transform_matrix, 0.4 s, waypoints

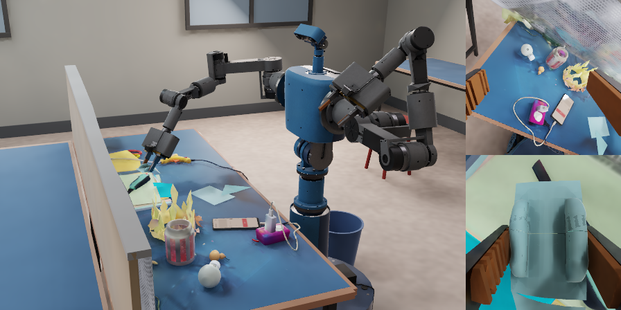R 614 -195 95, 57 28 -77, 49 -87 5, 39. L 226 490 447, 80 1 -60, 31 -86 41, 68. Camera 950 1675 828, -32 -88 -34, -94 35 0
right matrix: 0.660 0.491 0.568 0.614 0.407 -0.870 0.277 -0.195 0.631 0.048 -0.775 0.095; gripper: 0.039
left matrix: 0.514 0.314 0.798 0.226 0.513 -0.858 0.007 0.490 0.687 0.406 -0.603 0.447; gripper: 0.068

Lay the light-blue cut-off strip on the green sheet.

right matrix: 0.678 0.264 0.686 0.698 0.217 -0.963 0.157 -0.308 0.702 0.042 -0.711 0.119; gripper: 0.037
left matrix: 0.514 0.315 0.798 0.226 0.513 -0.858 0.008 0.490 0.687 0.405 -0.603 0.447
